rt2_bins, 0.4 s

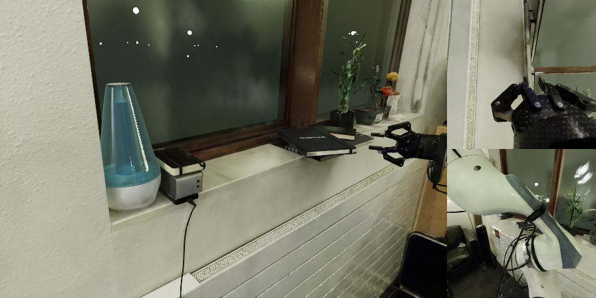R 683 -252 13, 91 42 -1, 2 -2 100, 37. Camera 317 683 278, 72 -62 -31, -65 -76 0

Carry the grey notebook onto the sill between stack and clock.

0 136 132 128 128 128 127 148
